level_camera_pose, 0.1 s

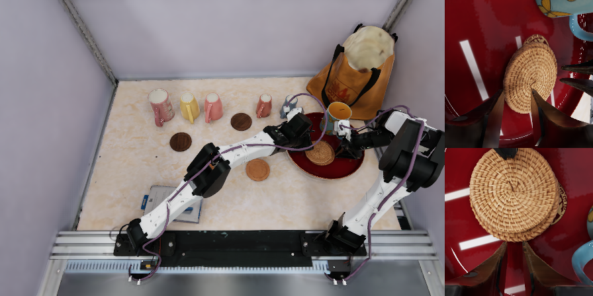R 406 824 428, -67 73 17, 26 1 97, 19. L 295 817 456, 62 65 43, 77 -60 -20, 33. Camera 855, -3 87 49, 100 4 0
R601706357433573517526501597019 L574704364562565543577440480033

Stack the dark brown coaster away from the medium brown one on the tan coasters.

R601698357434573518527501596022 L571696363563565543577439480038
